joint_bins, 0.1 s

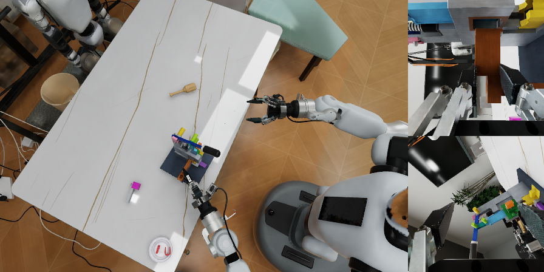R joints -95 56 55 129 166 -8 21, 464 -245 158, 90 43 -5, -26 45 -85, 85. L joints 39 -41 13 -108 42 5 -1, 594 72 106, 82 -57 -3, 0 5 -100, 31. Camera 450 205 1100, 13 -28 -95, -91 -41 0

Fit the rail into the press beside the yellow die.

128 128 128 128 128 128 128 214 127 128 128 128 128 126 130 0
